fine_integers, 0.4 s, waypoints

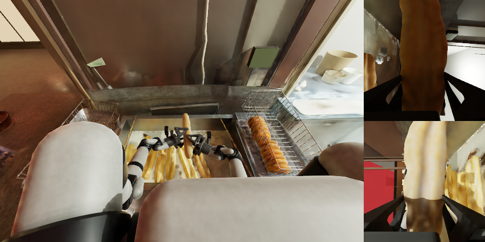R 474 34 241, 53 85 -1, -1 -1 -100, 71. L 522 39 237, 49 -87 -4, 8 0 100, 78. Base. Camera 63 63 841, 68 0 -73, -1 -100 -2
47414,3354,24051,-15353,4467,-4293,7095,52197,3935,23656,15558,4686,3440,7804,0,0,0

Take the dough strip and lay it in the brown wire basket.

47414,3354,24051,-15353,4459,-4299,6763,52197,3935,23656,15609,4642,3406,7034,-2,0,-3
